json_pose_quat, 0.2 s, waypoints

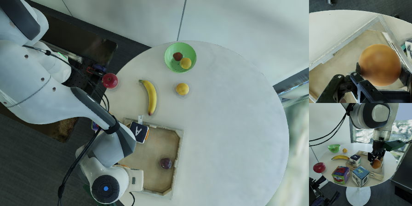R 535 -299 92, -2 -1 -100, -91 42 1, 67. Camera 610 -154 977, -8 19 -98, 92 40 0
{"arm": {"position": [0.535, -0.299, 0.092], "rotation": [0.011, 0.538, -0.843, -0.002], "gripper": 0.067}}

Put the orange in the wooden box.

{"arm": {"position": [0.544, -0.305, 0.068], "rotation": [0.001, 0.548, -0.837, -0.001], "gripper": 0.026}}
